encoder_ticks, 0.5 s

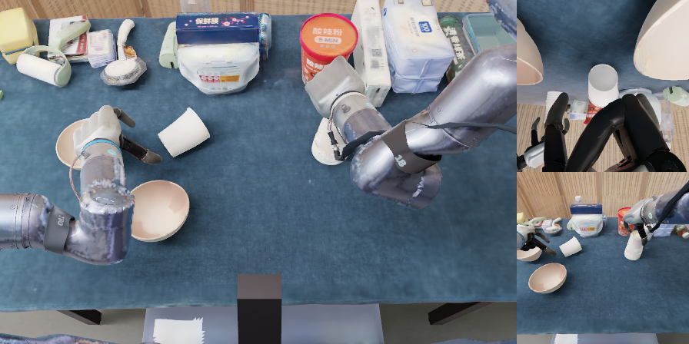R joints 91 -84 -5 -106 4 75 -66, 443 -138 109, 0 -2 -100, 94 35 -1, 85, tips -33 71 139, -34 149 136, -35 79 81, -47 80 67, -56 85 47. L joints -38 -102 -32 -105 15 94 46, 414 219 76, 45 -64 -63, 80 60 -4, 89, tips 29 70 136, 39 152 135, 33 87 75, 49 84 63, 61 85 46. Camera -1 0 701, 49 1 -87, 0 -100 -1
3084,1092,1988,840,2093,2902,1299,85,-33,71,139,-34,149,136,-35,79,81,-47,80,67,-56,85,47,1620,886,1681,854,2214,3117,2573,89,29,70,136,39,152,135,33,87,75,49,84,63,61,85,46

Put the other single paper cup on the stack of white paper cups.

3109,1159,2004,786,2124,2884,1284,99,-34,65,140,-33,153,136,-35,79,81,-47,80,67,-56,85,47,1603,789,1750,945,2320,3190,2535,86,29,70,136,39,152,135,33,87,75,49,84,63,61,85,46
